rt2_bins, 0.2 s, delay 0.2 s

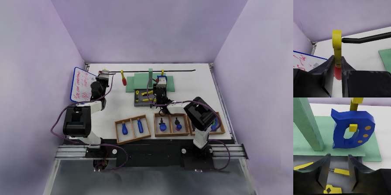R 430 -77 114, 98 0 -21, 0 -100 1, 34. L 474 308 196, 100 -1 2, 0 -96 -28, 12. Camera -165 7 950, 52 1 -86, 0 -100 -1

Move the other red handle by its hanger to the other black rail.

0 128 128 128 128 128 128 155 128 121 126 124 127 127 239
